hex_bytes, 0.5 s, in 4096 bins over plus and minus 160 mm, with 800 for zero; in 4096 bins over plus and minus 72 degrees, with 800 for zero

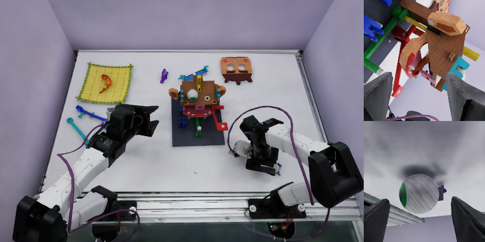R 355 918 318, 28 96 -8, 32 -2 95, 60. L -91 773 458, 30 53 79, 0 -83 56, 54. Camera 954, 1 87 49, 100 -1 0

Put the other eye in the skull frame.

7E47E08908127F98034128018088017FB8017F758C
